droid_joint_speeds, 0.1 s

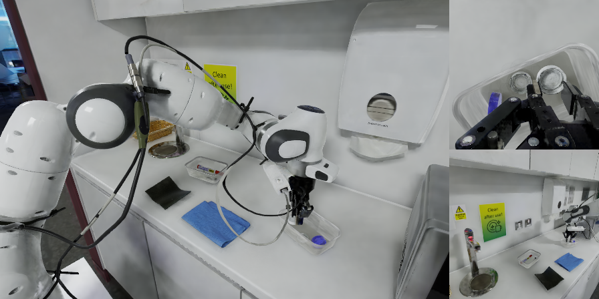R joints -11 29 -16 -91 9 119 10, 624 -273 55, -1 -1 -100, 63 77 -1, 30. Camera 46 -538 574, 65 63 -43, 69 -72 -2

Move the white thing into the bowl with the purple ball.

[0.00, 0.03, 0.00, -0.04, 0.00, 0.08, 0.00, 1.00]
